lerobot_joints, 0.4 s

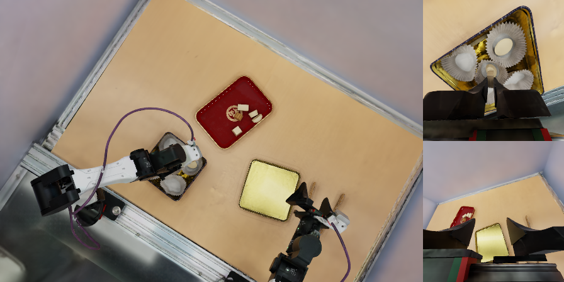R joints 2 58 35 12 -1 20, 361 -277 235, 98 6 -20, -2 -94 -34, 81. L joints -37 82 42 -28 -3 -4, 219 148 40, 32 -20 -93, -53 -85 0, 14. Camera 183 -42 1485, 12 8 -99, 52 -85 0
{"right_j1.pos": 1.7, "right_j2.pos": 58.1, "right_j3.pos": 35.1, "right_j4.pos": 11.8, "right_j5.pos": -1.4, "right_j6.pos": 19.8, "right_grip.pos": 100, "left_j1.pos": -36.9, "left_j2.pos": 81.9, "left_j3.pos": 41.6, "left_j4.pos": -27.6, "left_j5.pos": -2.7, "left_j6.pos": -4.0, "left_grip.pos": 17}

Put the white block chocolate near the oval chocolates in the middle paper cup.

{"right_j1.pos": 1.7, "right_j2.pos": 58.1, "right_j3.pos": 35.1, "right_j4.pos": 11.8, "right_j5.pos": -1.4, "right_j6.pos": 19.8, "right_grip.pos": 100, "left_j1.pos": -36.6, "left_j2.pos": 83.3, "left_j3.pos": 43.1, "left_j4.pos": -27.9, "left_j5.pos": -2.2, "left_j6.pos": -3.8, "left_grip.pos": 0}
